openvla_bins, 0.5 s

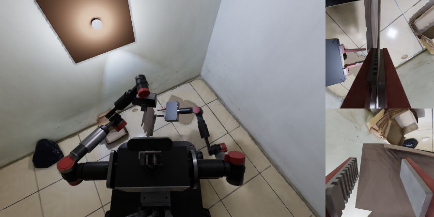R -33 33 1291, -90 8 43, -8 94 -34, 40. L -106 3 1073, 0 49 87, -99 -13 7, 1. Camera 1490, 0 -48 -88

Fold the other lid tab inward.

118 131 130 135 128 124 143 128 128 128 128 128 128 0
